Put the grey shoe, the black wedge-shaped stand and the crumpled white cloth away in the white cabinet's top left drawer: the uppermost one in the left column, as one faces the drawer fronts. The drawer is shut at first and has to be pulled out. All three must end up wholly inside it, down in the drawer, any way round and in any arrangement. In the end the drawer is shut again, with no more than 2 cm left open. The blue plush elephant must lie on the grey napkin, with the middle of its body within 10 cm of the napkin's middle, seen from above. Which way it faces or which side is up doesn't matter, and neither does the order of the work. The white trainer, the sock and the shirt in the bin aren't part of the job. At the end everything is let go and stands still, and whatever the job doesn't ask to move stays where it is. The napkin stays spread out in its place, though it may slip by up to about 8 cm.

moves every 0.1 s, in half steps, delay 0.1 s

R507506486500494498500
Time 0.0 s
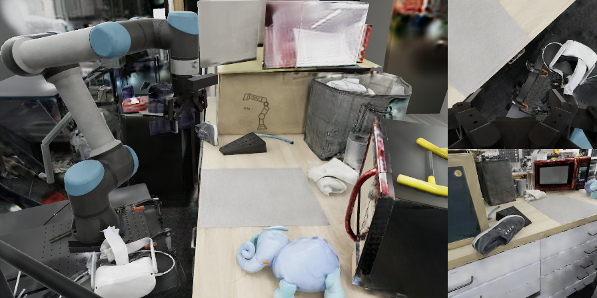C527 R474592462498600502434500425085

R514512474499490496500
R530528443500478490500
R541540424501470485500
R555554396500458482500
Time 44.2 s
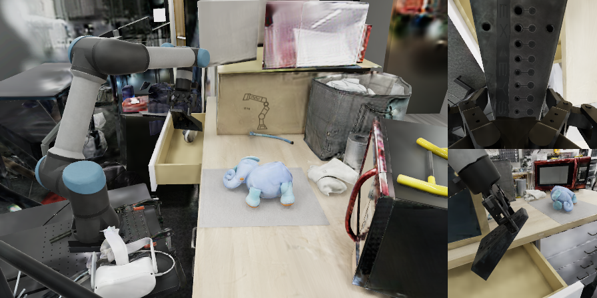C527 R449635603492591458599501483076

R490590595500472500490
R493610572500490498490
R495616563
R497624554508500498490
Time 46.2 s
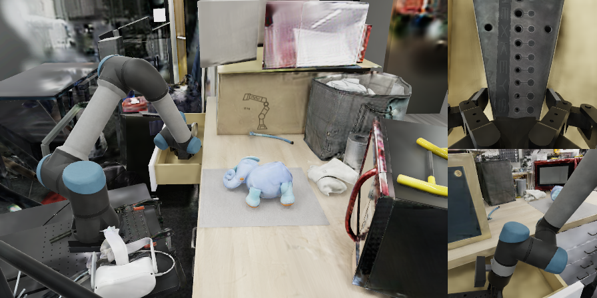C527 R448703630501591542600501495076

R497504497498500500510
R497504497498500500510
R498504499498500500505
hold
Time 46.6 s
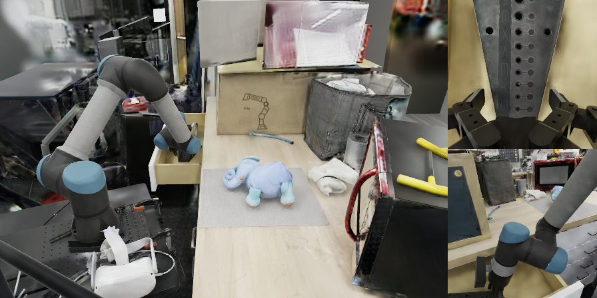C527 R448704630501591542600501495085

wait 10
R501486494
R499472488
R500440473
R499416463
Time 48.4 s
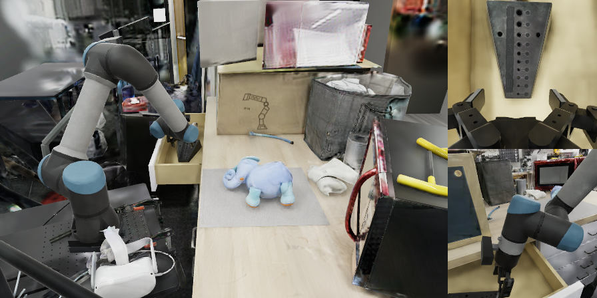C527 R448681618501591541600501495085

R531372416497510495500
R537374413496510493500
R546380409494512493500
R554386407496514493500
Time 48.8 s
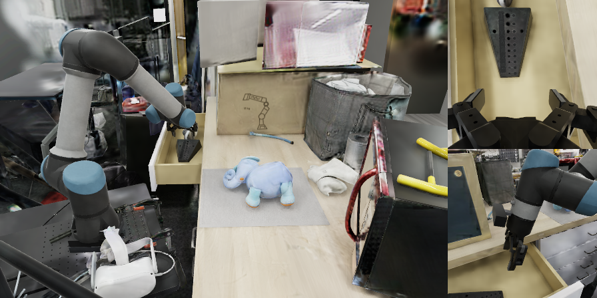C527 R453662605506592539599498490085

R569400403495514495500
R579410403497514495500
R595428401495514497500
R605438405497514497500
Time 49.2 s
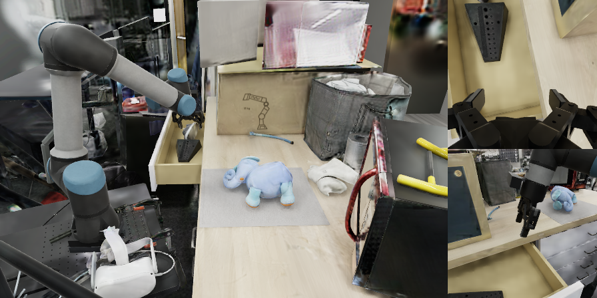C527 R465645588512593535598494481085

R615452404498514499500
R618454408500516498500
R621460411500516498500
R621460413499516496500
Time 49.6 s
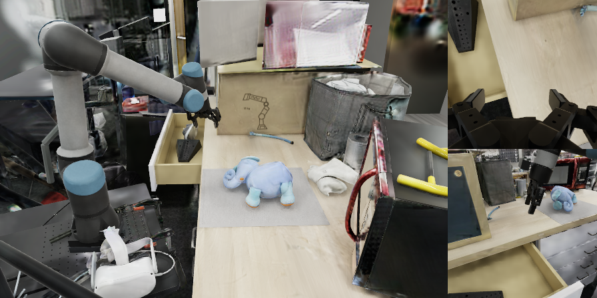C527 R488636569516594531596493471085

R625466414497514497500
R628470416498514499500
R631480421498514499500
R632484423500514498500
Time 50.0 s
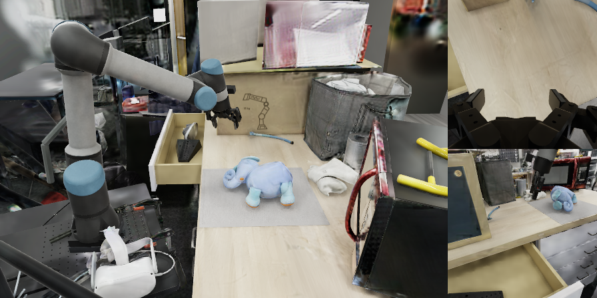C527 R510632555519594528593492463085

R635490428500514498500
R637494428500514500500
R640502433500514500500
R641506435500512498500
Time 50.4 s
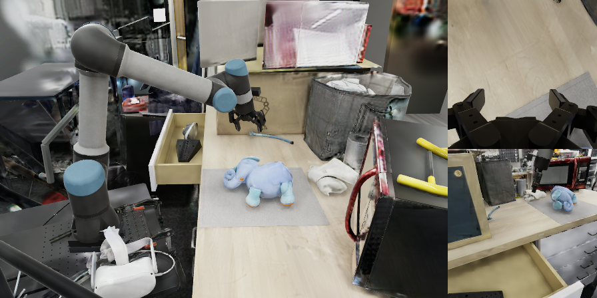C527 R534631542522594526589491455085

R642510441500512498500
R641514443500512498500
R641516445500512500500
R641518445500512500500
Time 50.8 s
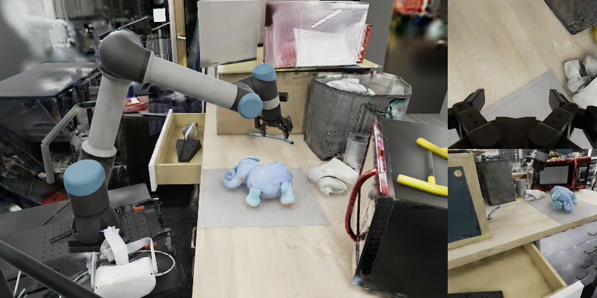C527 R559634532524594524586491449085

R626516451500510500500
R611514457500510500500
R579508469500506500500
R558506476
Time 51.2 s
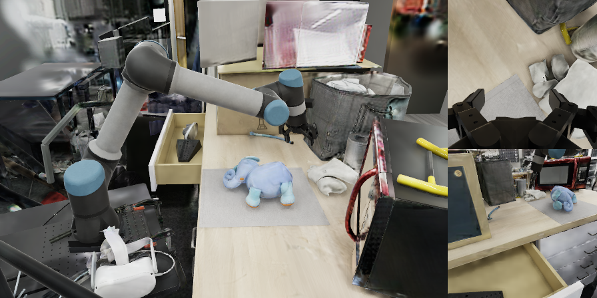C527 R578636526525594522583491445085

R528502487
R513498493
R503498495
R501498496
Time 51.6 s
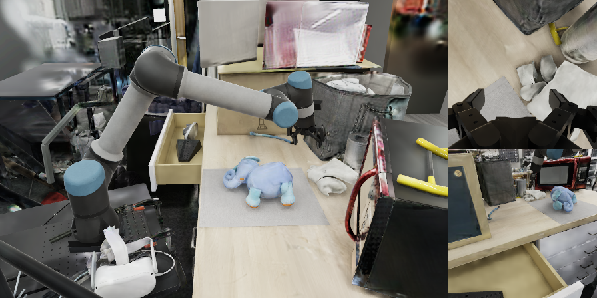C527 R583637523525594522582491444085

R501498498
R501498498
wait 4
R505504505500494500481
R512512507499488502481
R525528519498470507483
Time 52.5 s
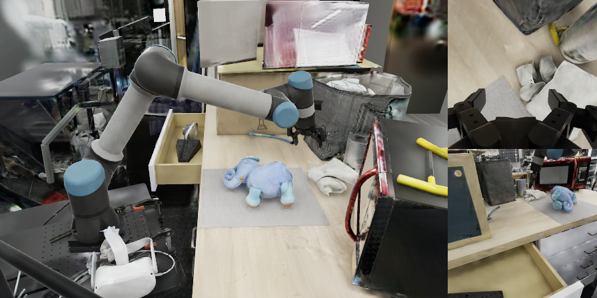C527 R584638524525594523584491447069

R533542525496458509500
R543556535497444511500
R546564538497440513500
R543566533497446513500
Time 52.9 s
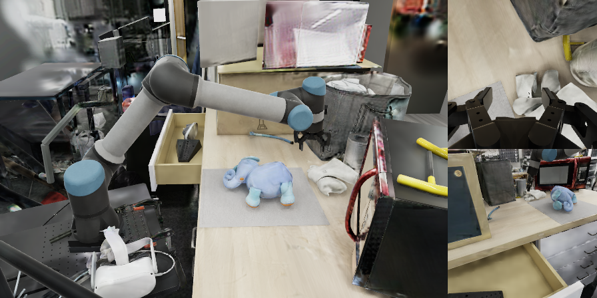C527 R591646528511596526597496474066

R533566527497456511500
R517564512498476507500
R508564506499488502500
R500558500
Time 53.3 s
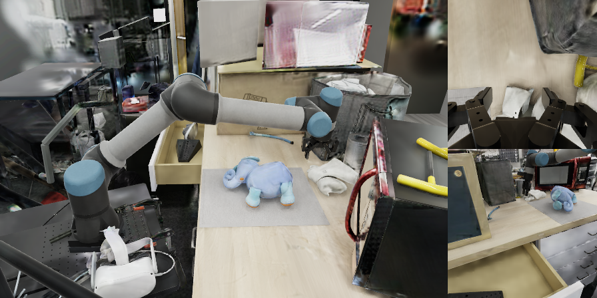C527 R596656531502597526600500493066

R500554498
R498534499
R496520499
R496508501
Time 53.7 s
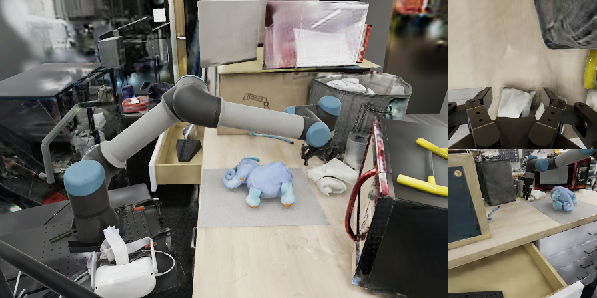C527 R596662531502597526600500494066

R496508501
R498508500
R498508500
R498506500
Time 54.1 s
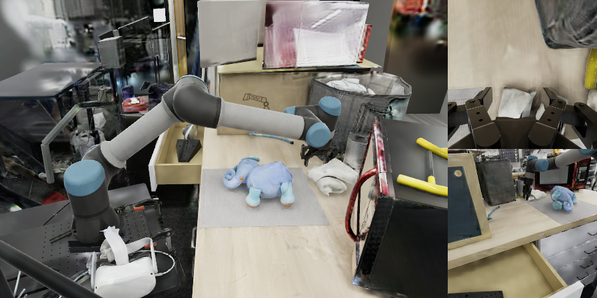C527 R596663531502597526600500494066

hold
hold
hold
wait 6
R500500500500500500460
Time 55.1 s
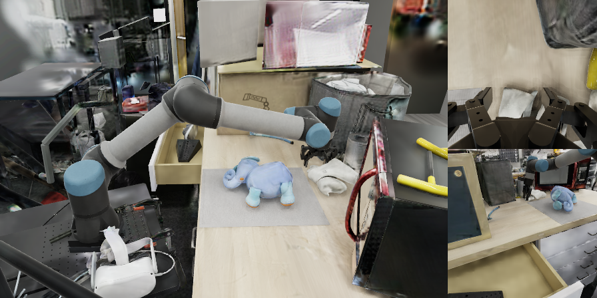C527 R595663531501597526600500494066

R500500500500500500460
R500500500500500500460
R500500500500500500460
R500500500500500500466
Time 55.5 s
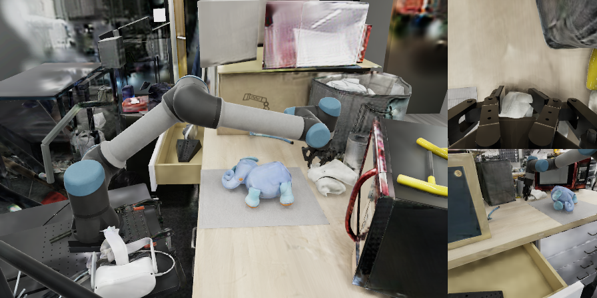C527 R595663531502597526600500494032

R500500500500500500470
R500500500500500500470
R500500500500500500470
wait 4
R498486499
R496472499
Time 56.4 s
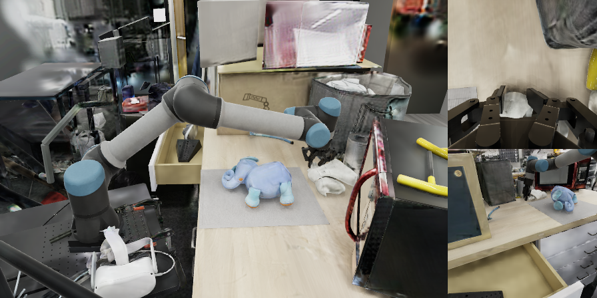C527 R595663531501597526600500494030

R494438499
R494412499
R490378502
R485364506
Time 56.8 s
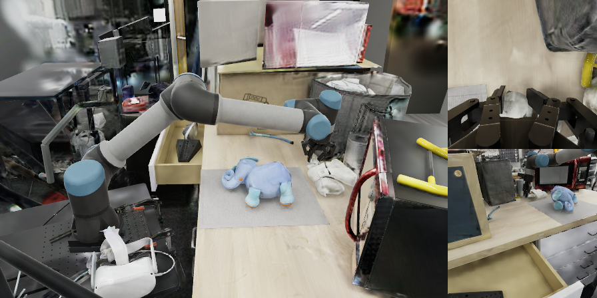C527 R593652531500597526600502494030

R480346509
R478340511
R464340515
R455344519
